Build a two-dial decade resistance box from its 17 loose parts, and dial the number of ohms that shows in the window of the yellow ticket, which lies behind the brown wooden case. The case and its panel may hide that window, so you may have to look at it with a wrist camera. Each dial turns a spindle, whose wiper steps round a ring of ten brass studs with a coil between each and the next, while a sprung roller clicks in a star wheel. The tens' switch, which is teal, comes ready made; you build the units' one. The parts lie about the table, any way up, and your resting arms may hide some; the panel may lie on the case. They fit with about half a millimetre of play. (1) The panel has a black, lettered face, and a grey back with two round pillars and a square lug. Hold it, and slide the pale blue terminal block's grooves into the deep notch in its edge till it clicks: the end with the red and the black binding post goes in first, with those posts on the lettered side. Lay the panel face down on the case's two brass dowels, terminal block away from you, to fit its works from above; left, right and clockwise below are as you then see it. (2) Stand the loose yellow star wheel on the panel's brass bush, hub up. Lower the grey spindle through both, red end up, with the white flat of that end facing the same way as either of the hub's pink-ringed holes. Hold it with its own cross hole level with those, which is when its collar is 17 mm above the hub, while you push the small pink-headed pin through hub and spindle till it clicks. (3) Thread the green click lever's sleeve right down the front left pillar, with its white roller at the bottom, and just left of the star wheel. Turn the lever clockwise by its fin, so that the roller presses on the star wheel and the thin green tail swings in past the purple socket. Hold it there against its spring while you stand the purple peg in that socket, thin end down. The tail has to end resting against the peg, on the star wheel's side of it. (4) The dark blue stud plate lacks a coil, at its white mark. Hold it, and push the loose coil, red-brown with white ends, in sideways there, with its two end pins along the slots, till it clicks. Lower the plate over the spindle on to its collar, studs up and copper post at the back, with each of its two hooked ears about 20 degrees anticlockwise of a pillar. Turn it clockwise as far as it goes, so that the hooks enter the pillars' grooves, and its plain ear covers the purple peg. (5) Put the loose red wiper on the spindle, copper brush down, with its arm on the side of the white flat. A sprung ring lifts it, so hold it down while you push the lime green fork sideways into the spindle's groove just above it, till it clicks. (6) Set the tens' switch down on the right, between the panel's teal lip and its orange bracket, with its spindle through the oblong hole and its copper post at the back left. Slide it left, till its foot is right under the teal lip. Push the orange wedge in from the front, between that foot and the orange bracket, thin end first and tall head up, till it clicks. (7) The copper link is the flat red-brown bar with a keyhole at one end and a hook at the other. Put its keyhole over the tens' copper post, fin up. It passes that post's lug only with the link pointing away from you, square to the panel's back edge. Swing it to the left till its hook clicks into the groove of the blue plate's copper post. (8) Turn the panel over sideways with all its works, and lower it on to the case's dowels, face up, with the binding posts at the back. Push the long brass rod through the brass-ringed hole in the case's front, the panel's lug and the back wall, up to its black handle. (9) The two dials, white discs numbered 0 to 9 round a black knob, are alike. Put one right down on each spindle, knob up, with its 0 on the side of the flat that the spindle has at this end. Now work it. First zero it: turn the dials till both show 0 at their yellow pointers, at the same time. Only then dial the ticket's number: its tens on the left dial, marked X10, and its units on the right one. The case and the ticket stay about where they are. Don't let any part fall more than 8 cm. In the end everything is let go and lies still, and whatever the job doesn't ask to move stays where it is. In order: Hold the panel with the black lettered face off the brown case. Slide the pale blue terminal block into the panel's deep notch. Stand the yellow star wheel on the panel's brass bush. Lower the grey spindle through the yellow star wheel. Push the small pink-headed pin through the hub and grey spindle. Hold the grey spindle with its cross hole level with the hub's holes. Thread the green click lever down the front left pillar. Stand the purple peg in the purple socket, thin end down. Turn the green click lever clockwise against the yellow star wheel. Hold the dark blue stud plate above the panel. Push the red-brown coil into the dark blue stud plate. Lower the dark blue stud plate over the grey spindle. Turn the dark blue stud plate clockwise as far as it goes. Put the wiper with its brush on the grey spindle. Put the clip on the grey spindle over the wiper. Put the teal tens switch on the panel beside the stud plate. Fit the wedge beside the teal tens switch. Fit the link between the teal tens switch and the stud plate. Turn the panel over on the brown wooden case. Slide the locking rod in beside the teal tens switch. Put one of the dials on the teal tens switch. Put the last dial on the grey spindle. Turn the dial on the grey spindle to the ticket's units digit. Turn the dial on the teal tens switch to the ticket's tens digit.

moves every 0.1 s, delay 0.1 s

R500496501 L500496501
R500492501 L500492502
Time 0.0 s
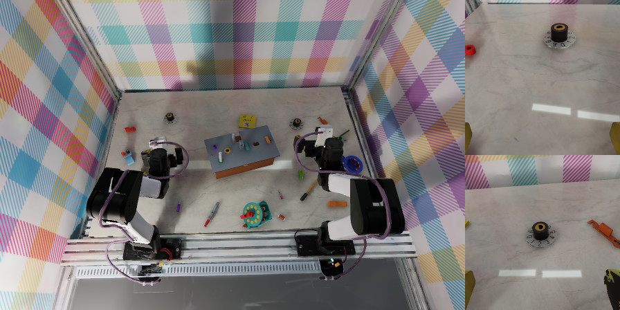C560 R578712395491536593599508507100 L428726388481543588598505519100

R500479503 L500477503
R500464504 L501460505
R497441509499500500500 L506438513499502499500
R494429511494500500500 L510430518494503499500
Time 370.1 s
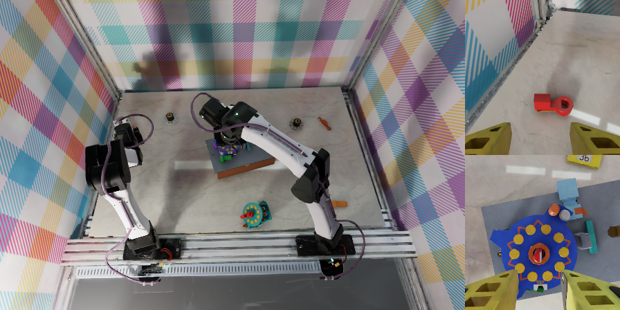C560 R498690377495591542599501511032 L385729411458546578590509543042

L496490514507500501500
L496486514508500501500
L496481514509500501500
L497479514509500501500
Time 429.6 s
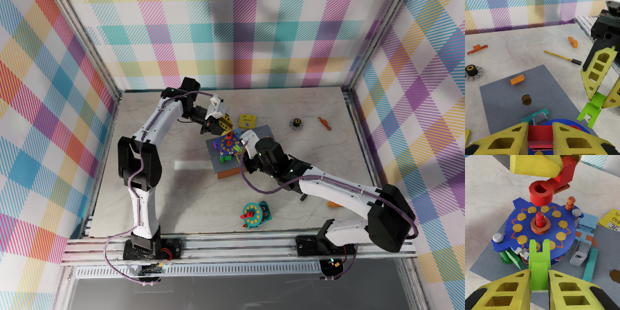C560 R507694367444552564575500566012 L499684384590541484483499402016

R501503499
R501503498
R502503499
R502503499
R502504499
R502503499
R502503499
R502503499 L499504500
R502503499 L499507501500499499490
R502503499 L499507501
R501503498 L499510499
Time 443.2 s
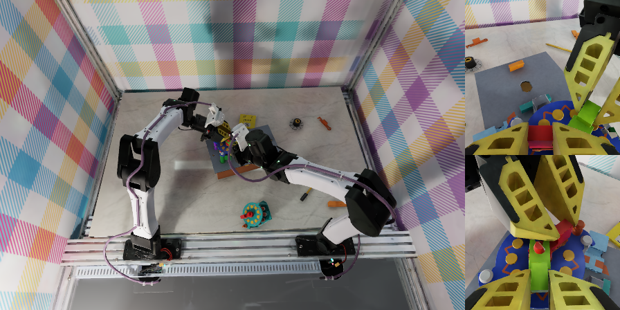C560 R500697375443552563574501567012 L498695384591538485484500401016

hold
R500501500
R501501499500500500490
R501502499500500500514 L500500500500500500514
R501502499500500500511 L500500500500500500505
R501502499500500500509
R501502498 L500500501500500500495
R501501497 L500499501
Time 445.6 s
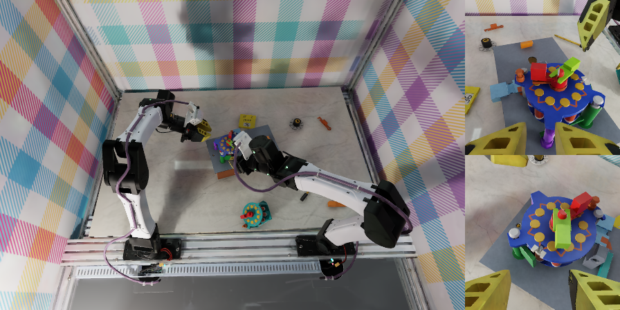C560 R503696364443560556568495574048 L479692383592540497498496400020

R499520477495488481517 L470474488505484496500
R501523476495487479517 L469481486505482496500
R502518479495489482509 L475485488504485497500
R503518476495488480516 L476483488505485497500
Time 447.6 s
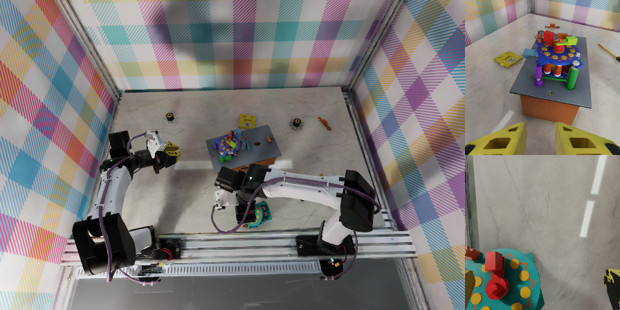C560 R507716326489599511483487598100 L454690364584532544548496412020

R527499484495490482500 L499494500503500500500
R527498486496491483500 L500497500
R525498486496492484500 L501498500
R524497486496492484500 L501498499
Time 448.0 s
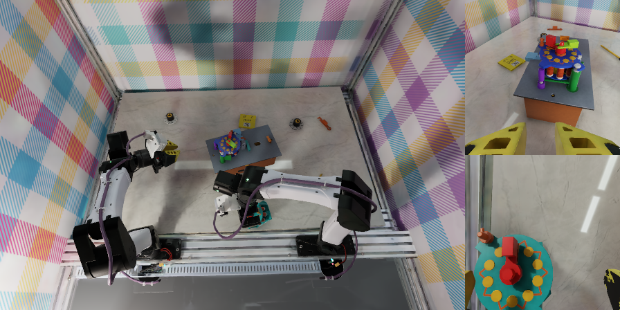C560 R509716323496600509474491596100 L454689364583532546549499413020

R524497486496492483500
R524497487496493484500
R524497488496494484500
R525497488496494484500
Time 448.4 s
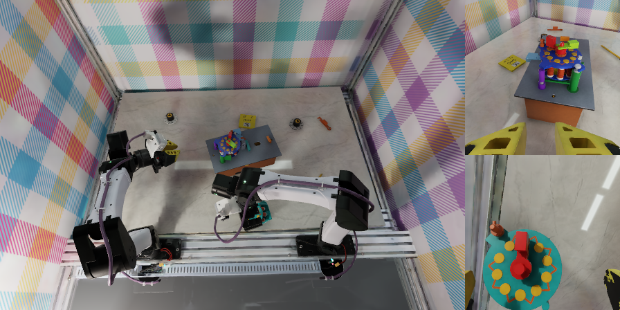C560 R511716320501600507469494595100 L454688364583531546549499413020

R523496490497495486500
R522496491497496487500
R521496493498497488500
R520496493498497489500
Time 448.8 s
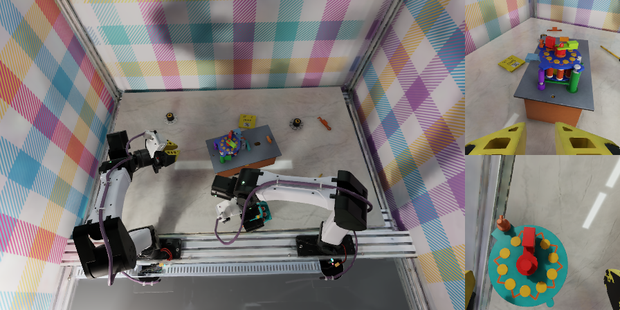C560 R512716319504600506466496594100 L454688364583531546549499413020

R520496493498497489500
R520496493498497489500
R519497494498498489500
R518498496498499490500
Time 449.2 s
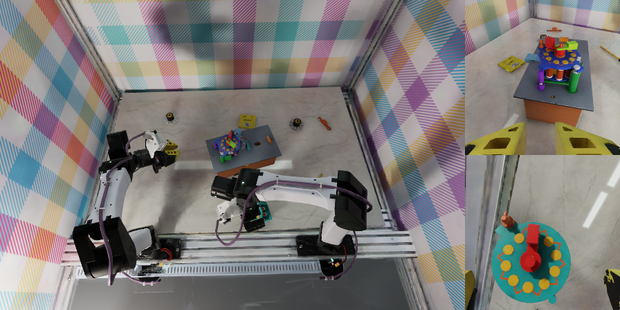C560 R512715319505600505464497593100 L454688364583531546549499413020

R516499497499499492500
R513499498499500494500
R509499498500500496500
R505500499
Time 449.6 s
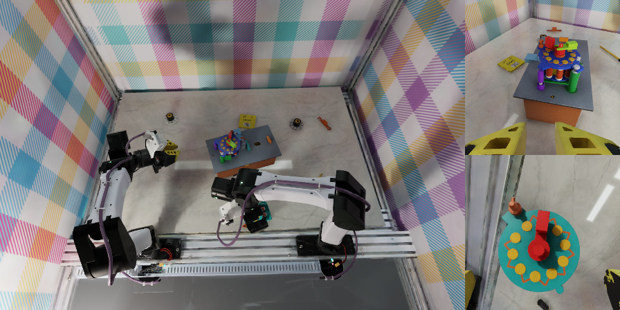C560 R516715318513599504463500593100 L454688364583531546549499413020

hold
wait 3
R500507500
R501514501
R501520502
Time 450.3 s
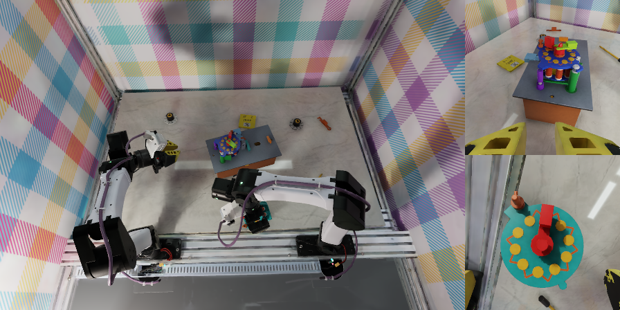C560 R517715318514599505463501593100 L454688364583531546549498413020

R500524502500501500500
R496522504
R494520505
R495518505501501503500
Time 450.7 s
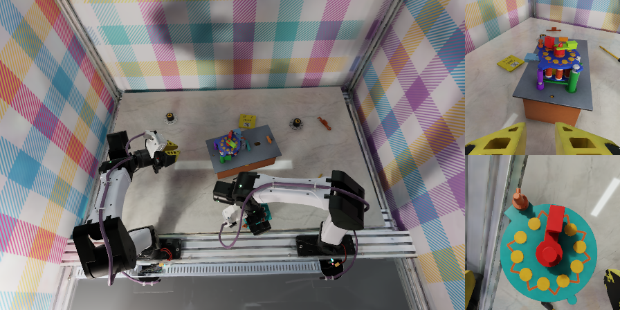C560 R519720317517599504463503593100 L454688364583531546549498413020

R495516504501501503500
R496516504501501503500
R496515504
R496515504
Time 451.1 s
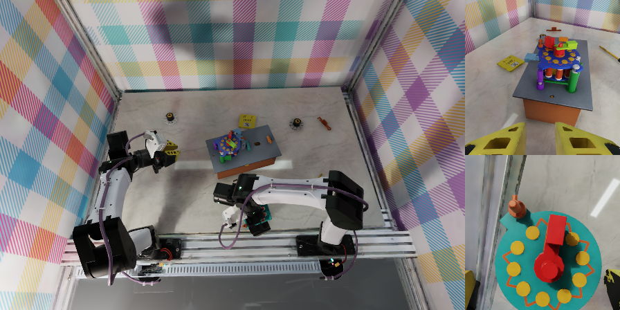C560 R519723317516599504463502593100 L454688364583531546549498413020

R496515504
R496513504
R497510504
R497508504
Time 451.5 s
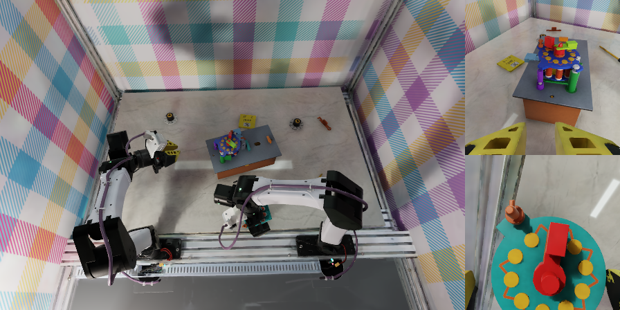C560 R518725317516599504463502593100 L454688364583531546549498413020

R497508503
R498508503
R498508503
R498506503
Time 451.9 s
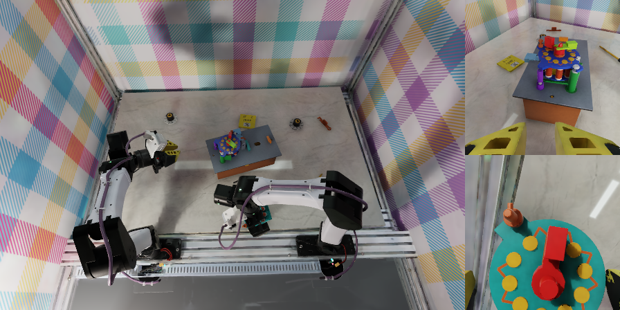C560 R518726317515599504463502593100 L454688364583531546549498413020

R497503503
R498502502
hold
hold
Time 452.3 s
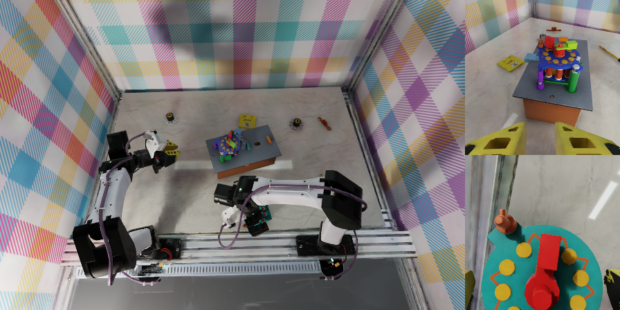C560 R517727318514599505464501593100 L454688364583531546549498413020

hold
hold
hold
R501499500500500499460
R501500500500500499460
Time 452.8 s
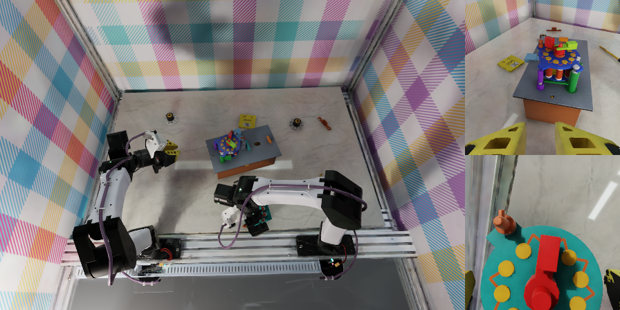C560 R517727318514599505464500593091 L454688364583531546549498413020

R501499499500500499460
R501499499500500499460
R501499499500500499460
hold
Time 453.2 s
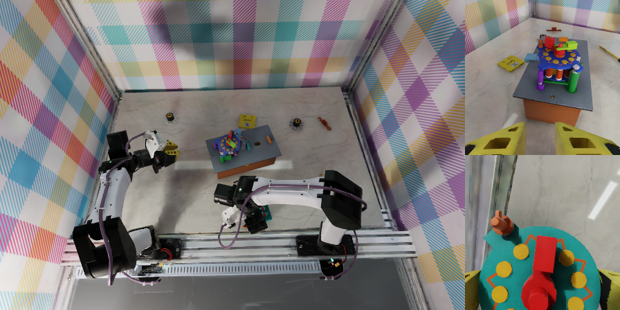C560 R517727318514599505464500593084 L454688364583531546549498413020

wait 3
R501496499
R500493499
R501486500
R501479501500501500490
R500470505501505503490
R500464509502508505490
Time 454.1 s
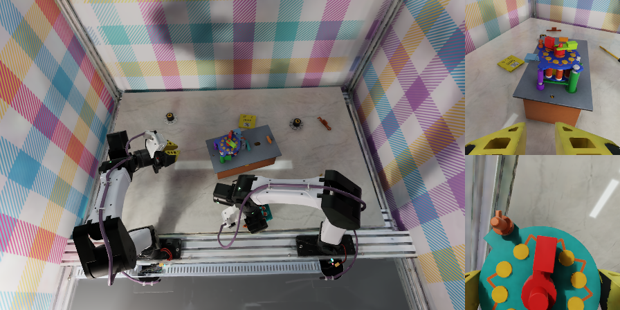C560 R517724318515599505464501593084 L454688364583531546549498413020

R502458515504515508490
R503452521505520510490
R506448523507523512490
R507448523507525513490
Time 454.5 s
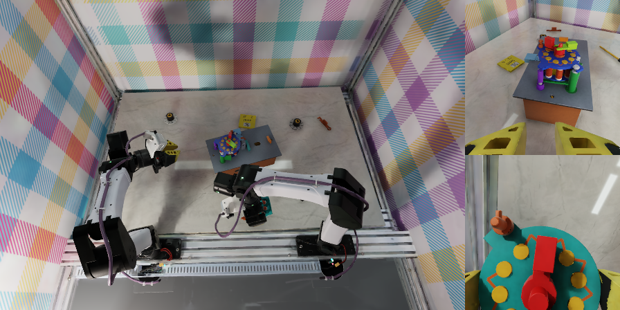C560 R517716323512599505476498597084 L454688364583531546549498413020

R510451521507525513490
R511453521507526513490
R511455521507526513490
R510456522508526513490
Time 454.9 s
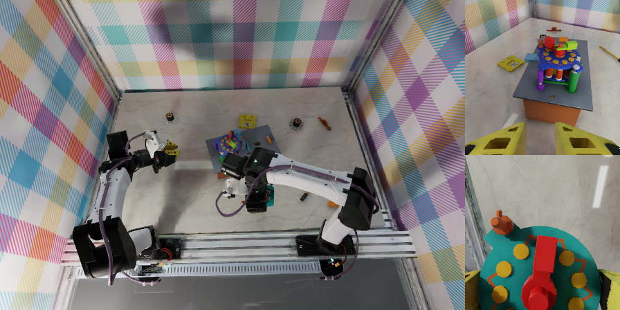C560 R519705331504600509500491600084 L454688364583531546549498413020

R509458523508526514490
R508459524509526514490
R507462526509526515490
R505463527509526515490
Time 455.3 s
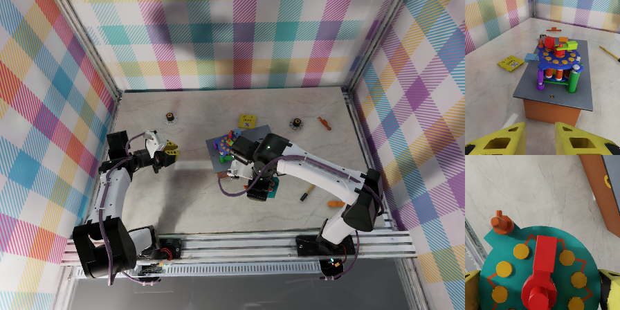C560 R522696340499599514529487595084 L454688364583531546549498413020

R503466530510526516490
R501467532511525516490
R499470535511525517490
R495471540512525518490
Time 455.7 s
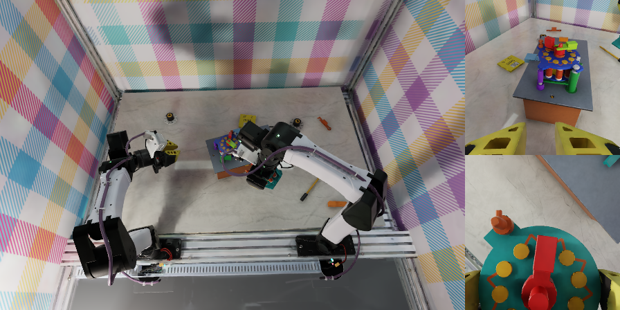C560 R525692347496598518549486586084 L454688364583531546549498413020

R492473545513526518490
R488476550514526519490
R485481556514526519490
R485484560514526519490
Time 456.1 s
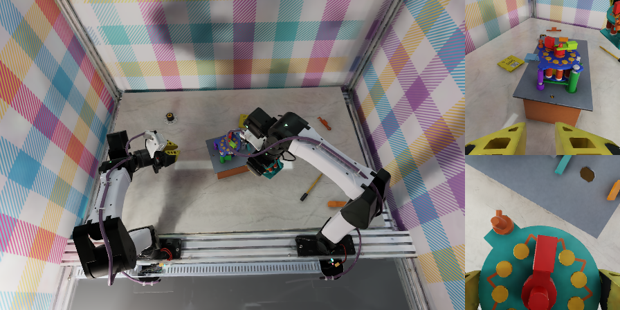C560 R527688359493596526572487568084 L454688364583531546549498413020

R486484562515525519490
R488483563516525519490
R489483560517523519490
R490483558517521518490
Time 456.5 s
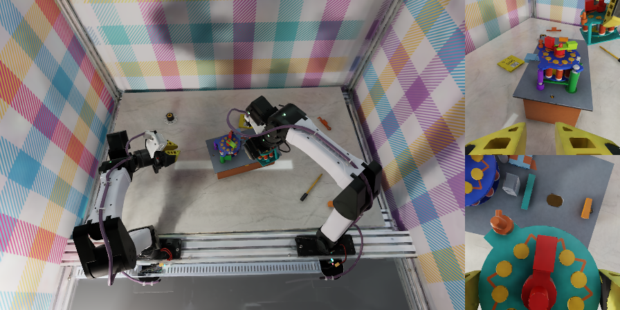C560 R527690373491594533587491548084 L454688364583531546549498413020

R489481544515515515490
R490484540515513514490
R490485538514512514490
R492486536514511513490
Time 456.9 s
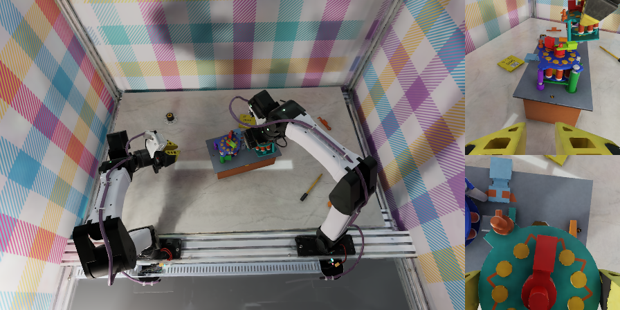C560 R527691380490592538593495537084 L454688364583531546549498413020

R493493530512508510490
R492498522510505508490
R491500518509503507490
R492498517509503507490
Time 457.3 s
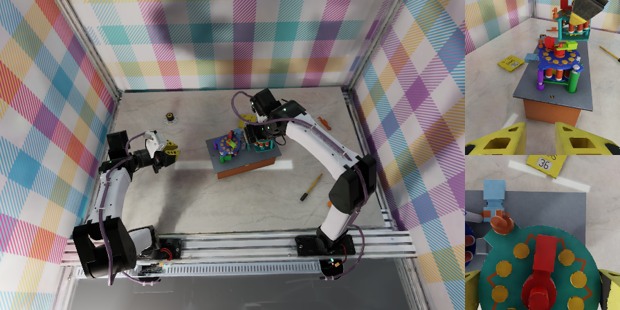C560 R527693384489590541595497531084 L454688364583531546549498413020

R492494518510503507490
R492493517510503507490
R492493516510502507490
R493494516510502507490
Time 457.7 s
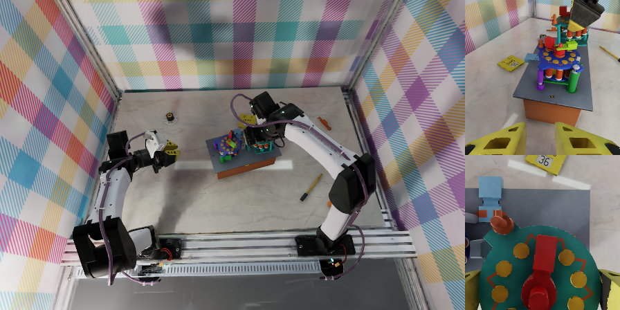C560 R527696385489590541595498531084 L454688364583531546549498413020

R493491515510502507490
R493490516510502507490
R493490516509502506490
R493490516509502506490
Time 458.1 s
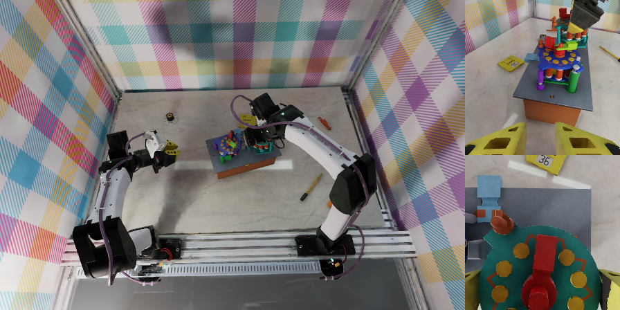C560 R527697385489590542595498531084 L454688364583531546549498413020

R493490516509502506490
R493490516509502506490
R493490515509502506490
R493490514508502506490
R494490513508502506490
R494490513507501505490
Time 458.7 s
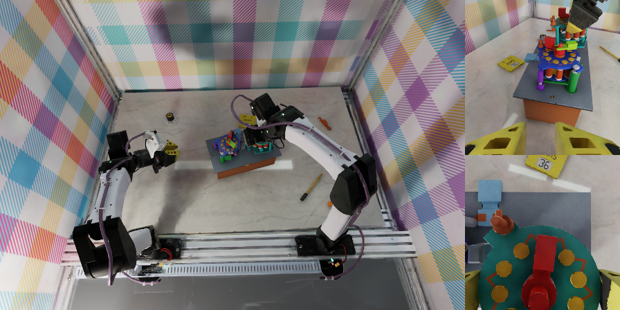C560 R527697386488589544595498530084 L454688364583531546549499413020

R494491511506501505490
R495491508505501504490
R496492504503500502490
R498494501
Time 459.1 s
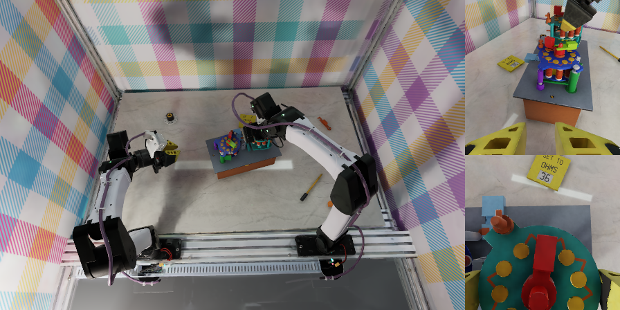C560 R525696389485586548596501528084 L454688364583531546549499413020

R499495499
R499495499
R499495499
R500495499
R500495500
R500496500
R500496500
R501497499
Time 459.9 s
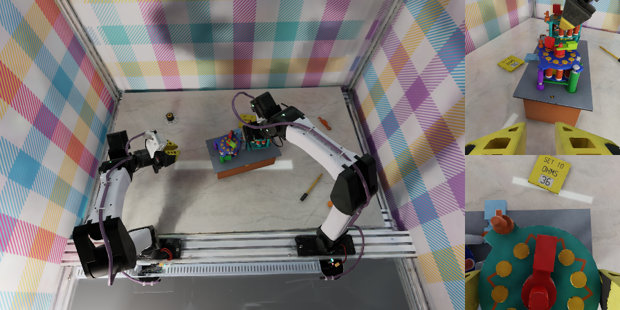C560 R525695389485586549596501528084 L454688364583531546549499413020

R501499498
R501500498
R502501498
R502501498
